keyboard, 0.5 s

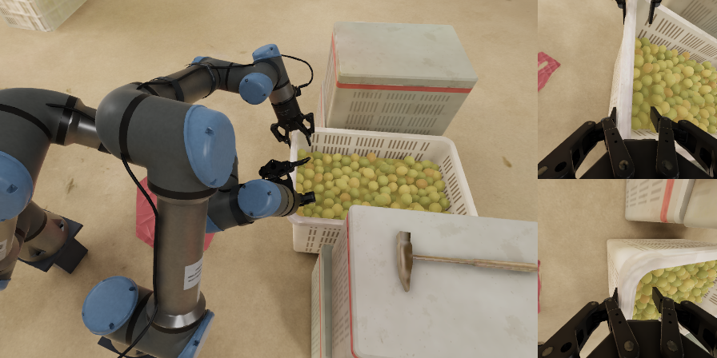R 104 794 693, 36 88 -31, 92 -38 0, 56. L 82 787 471, 34 82 47, 93 -38 -1, 56. Camera 1073, 0 82 57, 100 0 0

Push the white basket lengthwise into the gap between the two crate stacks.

R> d1 l1 L> a1 f3 l1
